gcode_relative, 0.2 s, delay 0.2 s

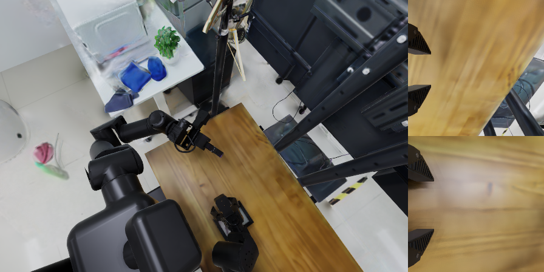R 257 -22 8, 0 41 -91, 100 1 0, 74. L 351 186 111, 41 -40 -82, 25 -81 53, 48. Camera 178 8 1012, 17 29 -94, 87 -50 0

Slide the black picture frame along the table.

T1 G91 G1 X4.4 Y-21.4 Z0.8 A0.0 B0.0 C0.0 S73.8
T2 G91 G1 X4.4 Y51.7 Z9.0 A4.6 B-2.6 C3.9 S71.7
